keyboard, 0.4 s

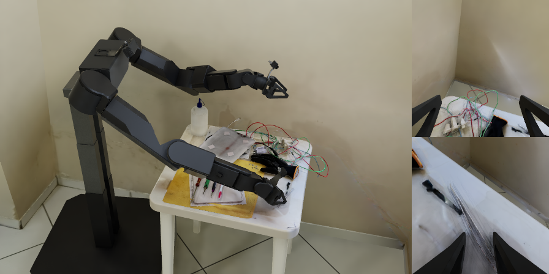R 295 1216 1347, 69 69 22, 40 -10 -91, 35. L 329 929 1688, 92 33 -19, -10 -26 -96, 99. Camera 1232, 0 56 83, 100 0 0

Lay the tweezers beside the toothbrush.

R> d1 r1 x35
